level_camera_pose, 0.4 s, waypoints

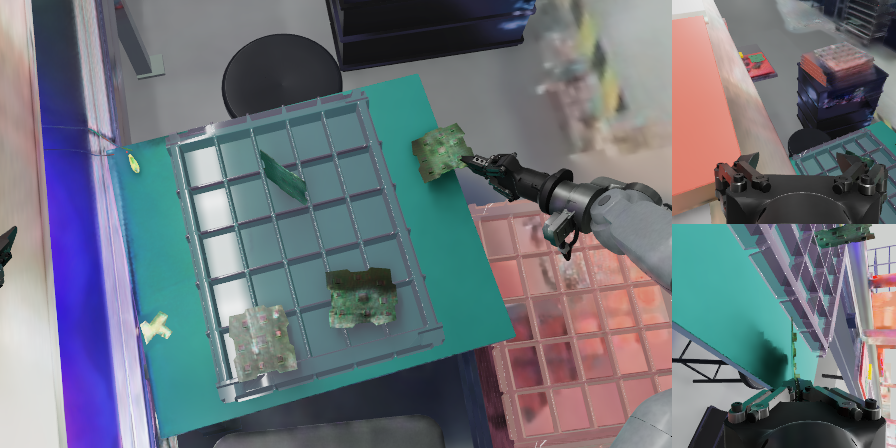R 223 1154 551, -68 47 56, -37 -88 29, 4. L -366 684 255, 14 59 79, 98 0 -18, 89. Camera 1216, 0 94 35, 100 0 0
R556789388432547556463412529004 L408671314514559579598500482089

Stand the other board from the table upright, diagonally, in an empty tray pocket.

R537768385437553557479418553000
